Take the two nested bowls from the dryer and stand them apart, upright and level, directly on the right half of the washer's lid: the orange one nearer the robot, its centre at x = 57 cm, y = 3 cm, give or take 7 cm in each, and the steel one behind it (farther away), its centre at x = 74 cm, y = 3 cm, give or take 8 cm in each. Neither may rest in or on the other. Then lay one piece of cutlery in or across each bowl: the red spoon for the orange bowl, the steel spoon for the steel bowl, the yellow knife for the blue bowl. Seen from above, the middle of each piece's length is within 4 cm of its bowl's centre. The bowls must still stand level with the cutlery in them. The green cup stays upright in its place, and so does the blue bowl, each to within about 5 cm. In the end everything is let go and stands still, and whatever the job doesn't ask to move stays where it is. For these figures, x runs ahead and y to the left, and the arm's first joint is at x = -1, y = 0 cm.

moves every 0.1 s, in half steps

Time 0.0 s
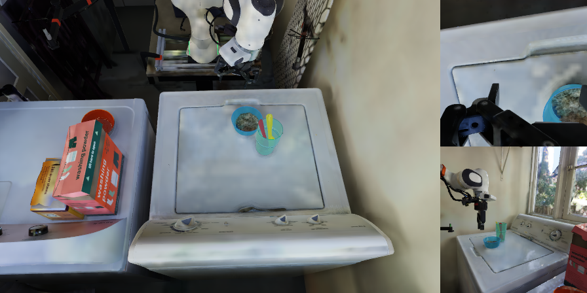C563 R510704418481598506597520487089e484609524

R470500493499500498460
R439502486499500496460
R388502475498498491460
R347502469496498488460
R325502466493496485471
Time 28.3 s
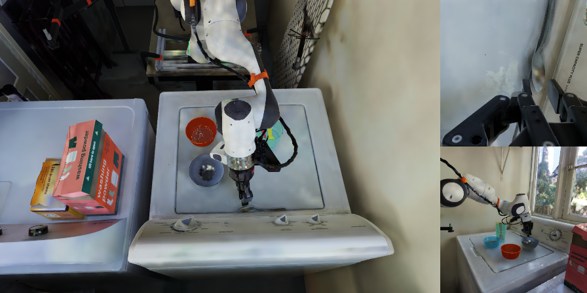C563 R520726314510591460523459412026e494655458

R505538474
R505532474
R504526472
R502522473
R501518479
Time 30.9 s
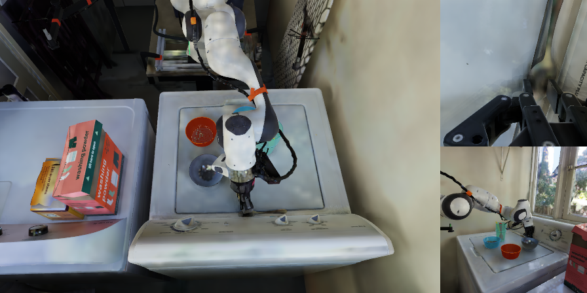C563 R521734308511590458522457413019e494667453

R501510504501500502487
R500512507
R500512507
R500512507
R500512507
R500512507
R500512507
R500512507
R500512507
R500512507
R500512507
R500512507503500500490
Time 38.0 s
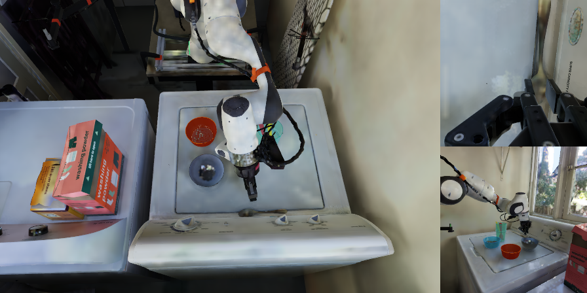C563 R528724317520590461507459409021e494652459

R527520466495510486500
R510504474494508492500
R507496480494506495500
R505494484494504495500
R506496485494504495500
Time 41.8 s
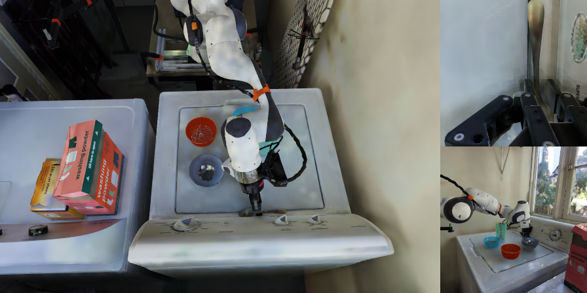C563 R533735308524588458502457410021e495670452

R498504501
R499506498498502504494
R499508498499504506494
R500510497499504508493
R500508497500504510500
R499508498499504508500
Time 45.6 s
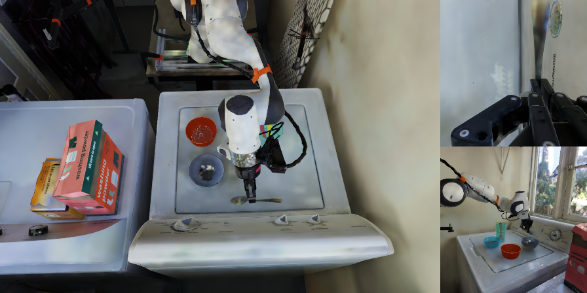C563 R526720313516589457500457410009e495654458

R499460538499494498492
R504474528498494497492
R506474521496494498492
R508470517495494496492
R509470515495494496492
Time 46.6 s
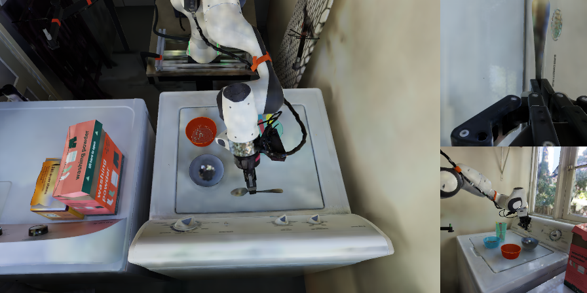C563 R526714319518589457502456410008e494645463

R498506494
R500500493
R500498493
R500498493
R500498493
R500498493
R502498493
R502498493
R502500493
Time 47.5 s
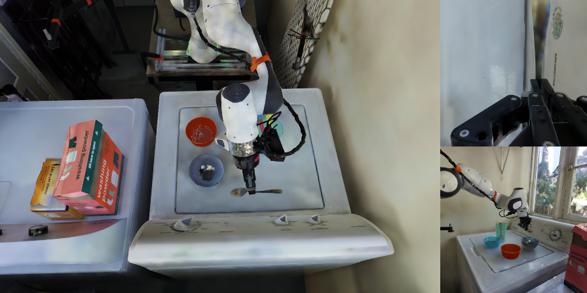C563 R525714319518588457502456410008e494645463

R501502494
R501504494
R500506497
R500504497
hold
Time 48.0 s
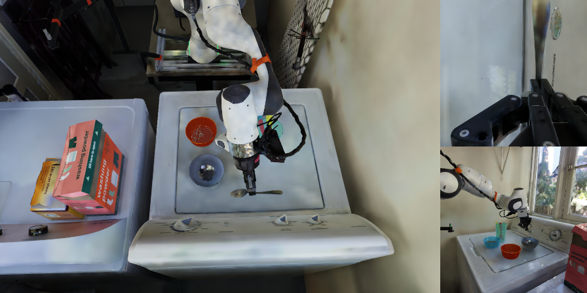C563 R526715318518588457502456410008e494646463

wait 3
R499500506
R499500506
R499502506
R476488518506500501492
R455474530508502501492
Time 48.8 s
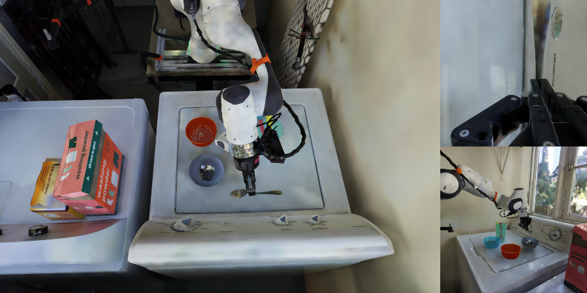C563 R525715318518589458502457410008e493645463

R415454553516502501492
R386434575520504500492
R362446596523504500492
R353464611526504500492
R356506618526504500492
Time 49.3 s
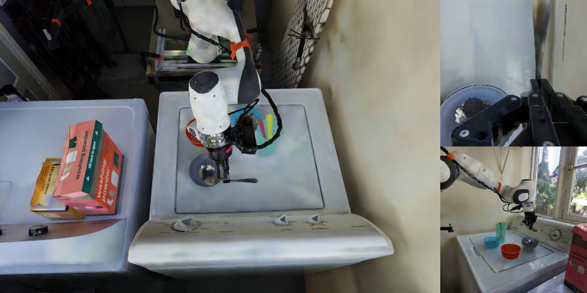C563 R502706327517593468499468405008e485638467

R362536619526504500492
R405564596518502501492
R442576575513500500492
R479568551506500501492
R496552534
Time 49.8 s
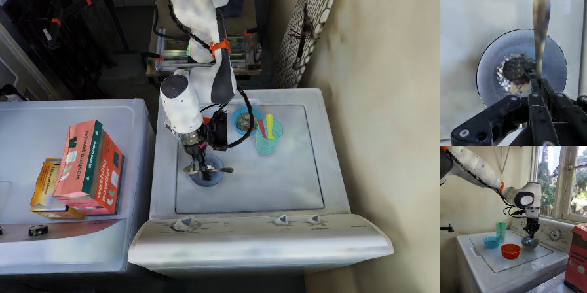C563 R487717339516596479498479402008e480633471

R499528521
R501512517
R500502513
R501498512
R501496512
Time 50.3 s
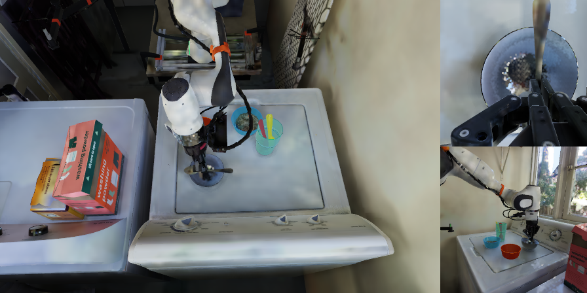C563 R487720339516596479498479402008e480633471

R501496512
R501498514
R499504516
R497506515501500502514
R495508509
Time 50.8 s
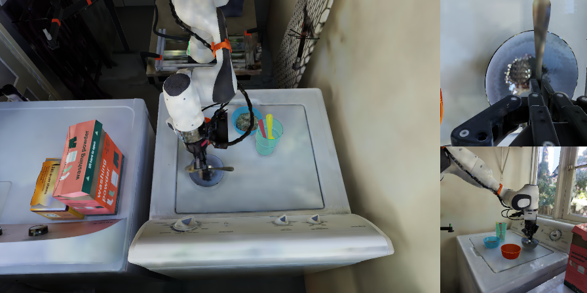C563 R487719341516596477498477403013e480631473

R495506504
R499504498500500500493
R499502496500500500488
R501502494500500500491
R500502497
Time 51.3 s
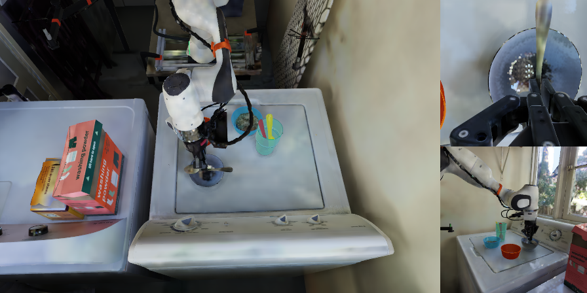C563 R487720341516596477498477403010e481631474

R502502496
R500502497
R499502496
R499502496
R499502496
R499502496502500499514
R500504497502500499514
R499504496502500499511
R499502496
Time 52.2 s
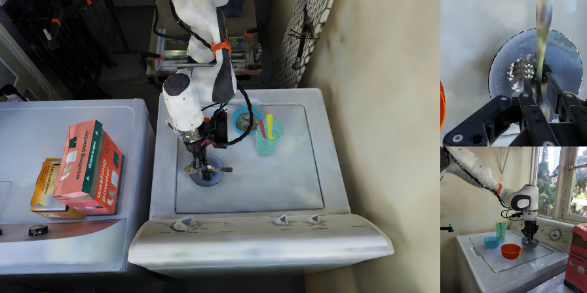C563 R487720342516596477498477403025e481631473

R499502496
hold
hold
hold
hold
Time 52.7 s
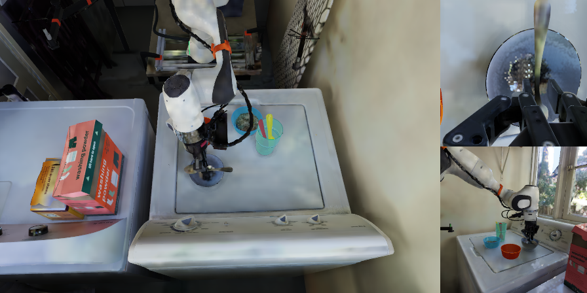C563 R487720341516596477498477403025e481632473

hold
hold
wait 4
R499472506
R496446511
R520414533496502511519
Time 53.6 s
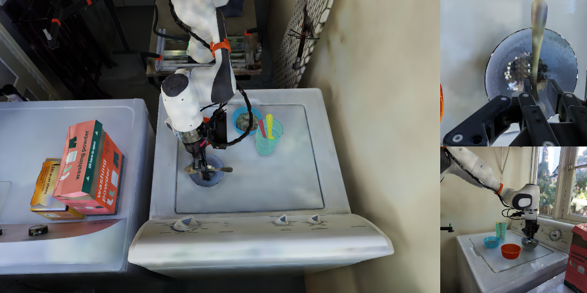C563 R487717341516596477498477403026e481631474

R543392555492504519519
R578392584489508531516
R606404608487510538506
R617418622485512542500
R616428625482512542500
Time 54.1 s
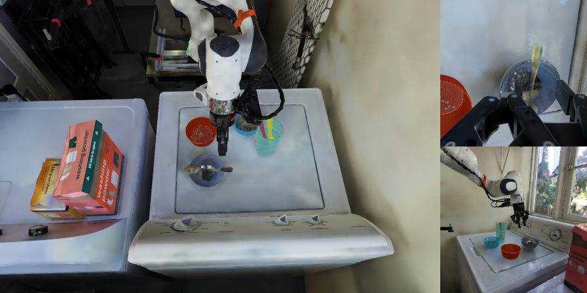C563 R504699351497596471501471404044e487622487

R611432621480512543500
R604434619479512541500
R604438619480512543500
R608442617479512544500
R612458613479510544500
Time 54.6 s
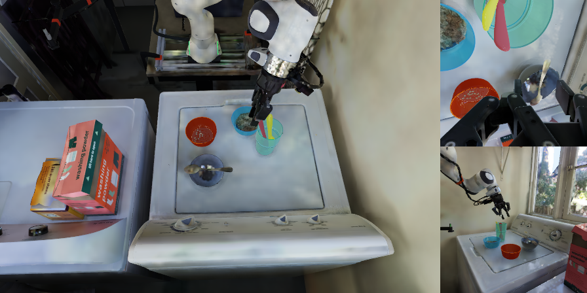C563 R527687370468587463505463407044e493616500

R617474609476510544500
R604502592478508540500
R591524576478508537500
R556528540484506525500
R527522512487504515500
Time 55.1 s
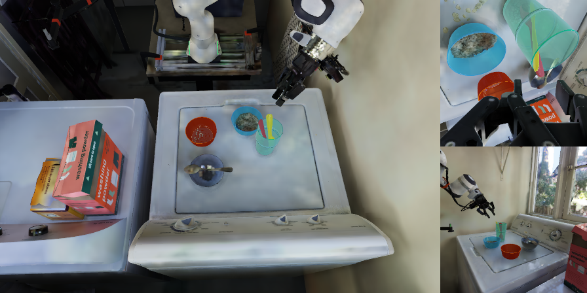C563 R546688387448575458511457410044e500617503

R508506494490502507500
R499492488491500502500
R500488490491500502500
R501490492491498502500
R502494496493498500500
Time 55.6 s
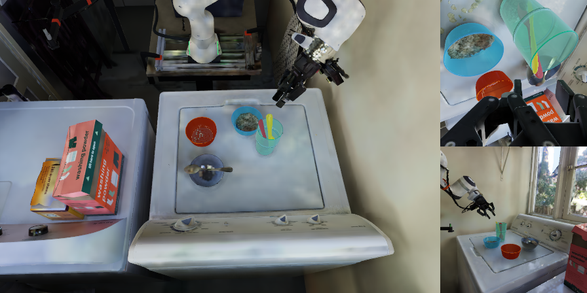C563 R545689386446572457511455411044e502617502

R504498499
R505500504
R505502504
R505502504
R501504502
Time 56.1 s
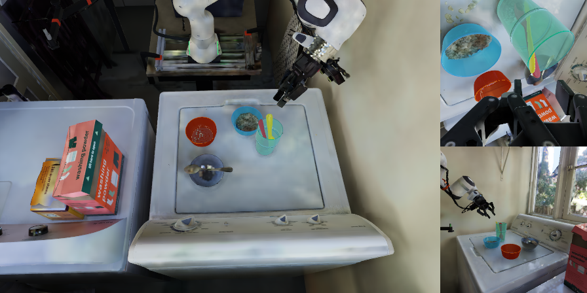C563 R546688386446571455511453412044e502617502

hold
R497502502
R496502501
R496498501
R496498501
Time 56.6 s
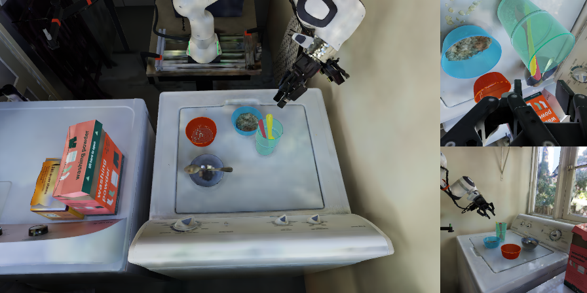C563 R546689386447572455511453413044e502617502

R497498502
hold
hold
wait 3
R497500492506510495500
R492500486510518490500
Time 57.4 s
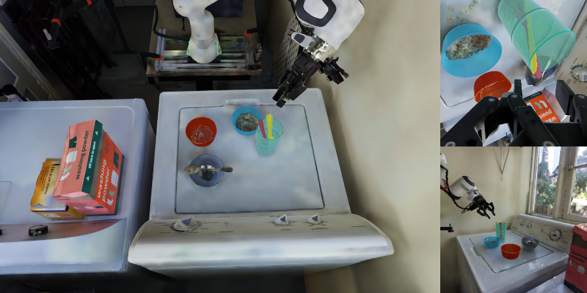C563 R545688386447572455510453412044e501617502

R483512478513522487487
R477524470515524486487
R477538470514518492490
R480548470512512496500
R485552474509506498500
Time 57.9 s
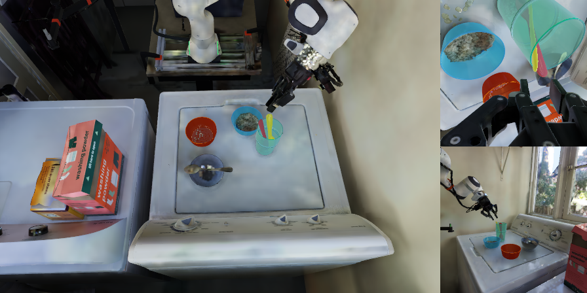C563 R539692382447576463499456410030e501618499

R489550473506504498500
R497538480505502496500
R500526487505502496500
R505516494
R506512495
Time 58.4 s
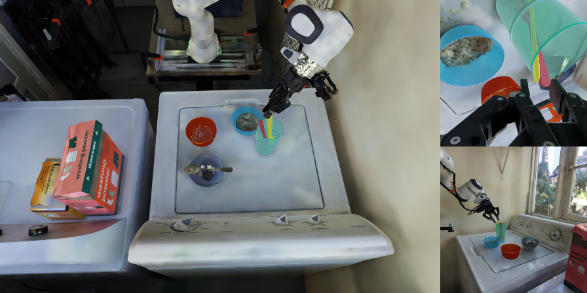C563 R537696380447577464498457410030e502619497

R508512497
R508512497
R508510497503502498470
R506508495503500498470
R505504494502500499473
R505500494502500499484
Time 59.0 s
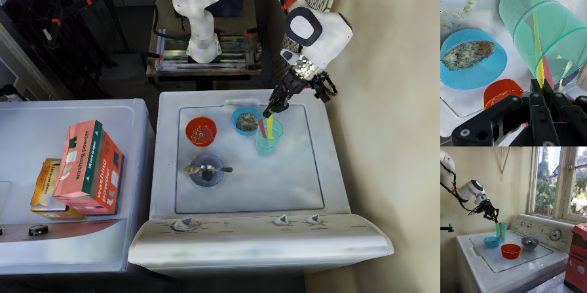C563 R537698380448578465497458409007e502620497

R505498496501500502494
R503498498501500502494
R503498500501500502494
hold
R497498502
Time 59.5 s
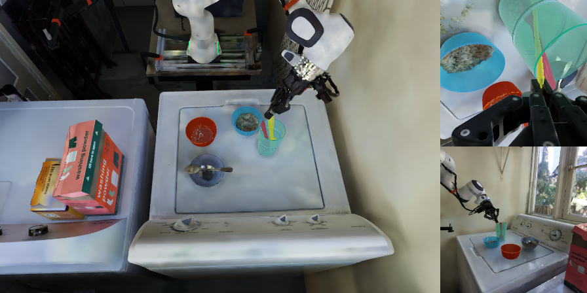C563 R539698379448578465497458409006e502620496

R495498504
R495476509
R493454513
R492416519
R491388525
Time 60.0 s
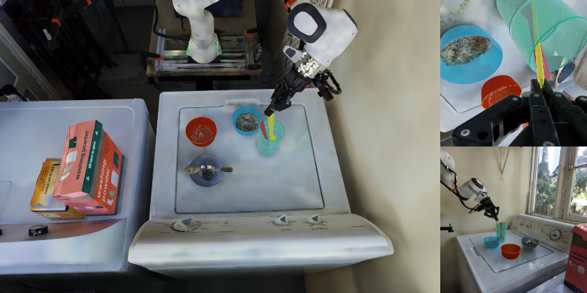C563 R538692379447578466497458409006e502620496

R487360533
R487344538
R487346538
R488356537
R491404527
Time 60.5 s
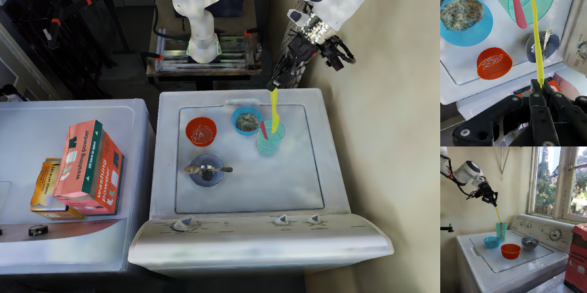C563 R536667384447578466497458409006e499617501

R495448519
R497484510
R498500507
R498502507
R498500507
R499500506
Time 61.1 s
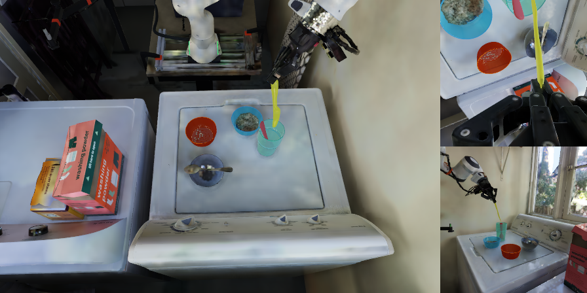C563 R536661385448578466497459409006e498616502

R498500504
hold
R496500501
R496500501
R496500501
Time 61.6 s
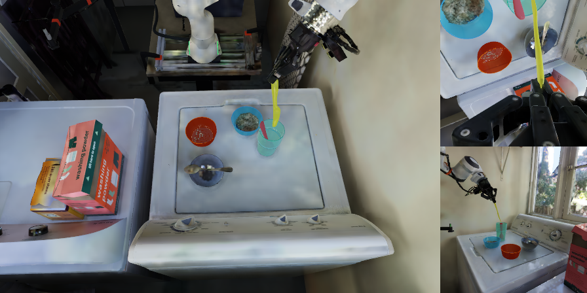C563 R536661386448578466497459409006e498616503

hold
hold
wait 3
R492492509499496488494
R487486515499492478494
R475478527497486460494
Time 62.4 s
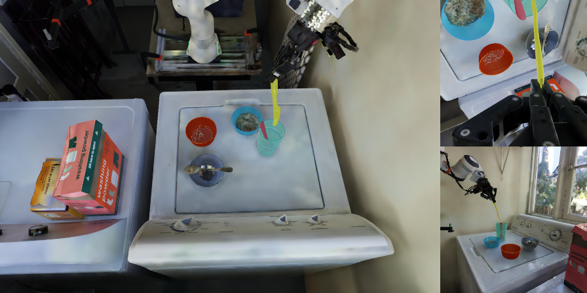C563 R536660387452581466496459409006e496615506

R461470535496480445494
R448482540495476438494
R440498544494474434494
R439536542493472432494
R441568541492472433494
